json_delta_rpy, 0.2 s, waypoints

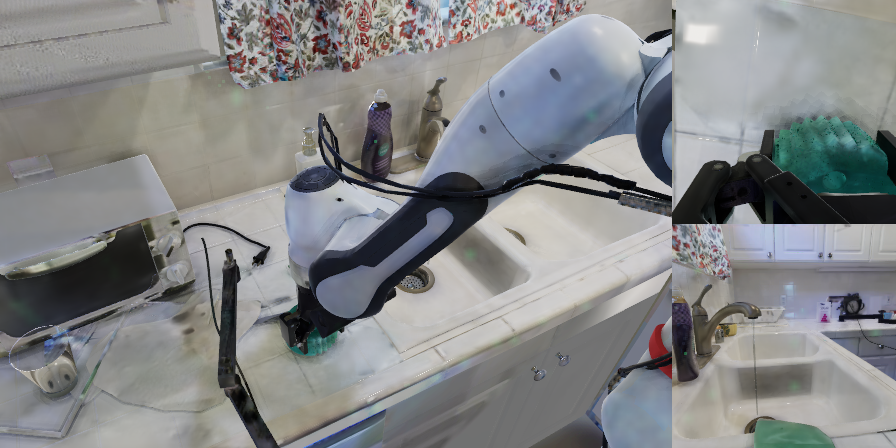R 262 426 238, 0 -1 -100, -58 81 -1, 75. Camera -280 407 957, 77 -1 -64, -1 -100 0

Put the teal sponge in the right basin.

{"arm": {"position": {"x": 2.0, "y": -11.3, "z": 36.7}, "rotation": {"roll": 0.6, "pitch": -0.3, "yaw": 0.6}, "grip": 0.39}}
